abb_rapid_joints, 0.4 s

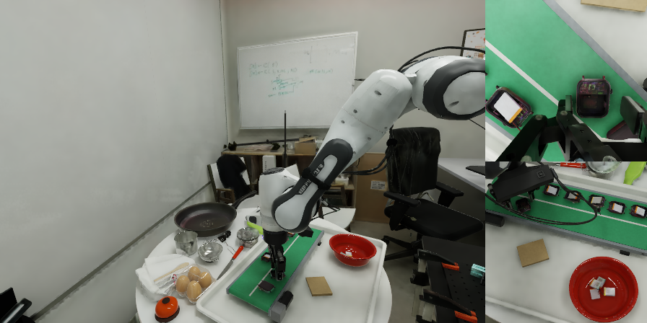R joints 26 46 -14 -104 18 147 -38, 617 129 66, -2 -1 -100, -64 77 1, 55. Camera 331 745 604, 53 -81 -24, -84 -54 -4
MoveAbsJ [25.9,45.9,-14.2,-103.9,17.6,146.7,-37.8], vmax, fine, tool0;
g_MoveTo 55.4;

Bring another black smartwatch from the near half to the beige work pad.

MoveAbsJ [24.8,45.6,-13.0,-105.4,18.0,149.4,-39.8], vmax, fine, tool0;
